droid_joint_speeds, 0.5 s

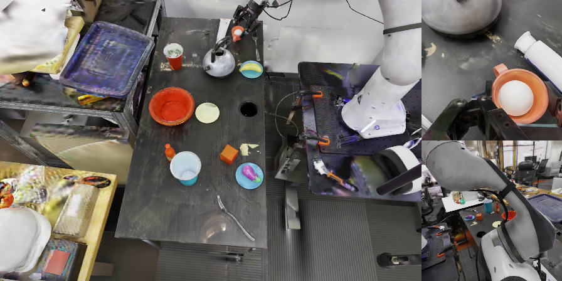R joints -44 47 -15 -98 67 117 38, 461 -435 44, 55 44 -71, 62 -78 0, 59. Camera 524 568 943, 3 -44 -90, -100 -5 -1

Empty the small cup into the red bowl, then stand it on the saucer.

[0.02, -0.09, -0.03, 0.02, -0.05, -0.05, 0.09, 0.78]
